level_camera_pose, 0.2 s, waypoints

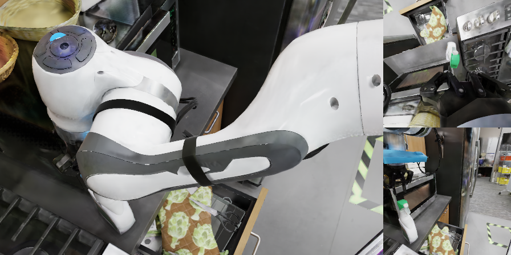R -185 638 346, -12 99 12, -70 0 -71, 39. Camera 964, 0 83 55, 100 0 0
R454660337488599512430500429039

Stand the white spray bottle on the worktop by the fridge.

R453670338488599511430499428040
